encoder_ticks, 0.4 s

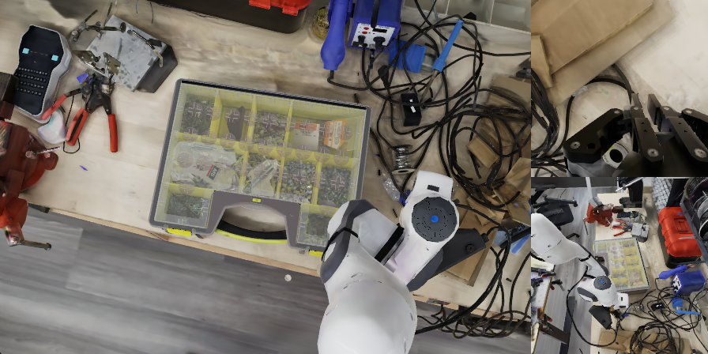R joints 5 31 -19 -122 15 163 -68, 587 -188 44, 15 -15 -98, -65 73 -21, 16. Camera 359 89 1247, 20 5 -98, 23 -97 0
2100,2399,1827,655,2220,3901,1280,16

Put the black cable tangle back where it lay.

2045,2435,1867,734,2228,3786,1257,16
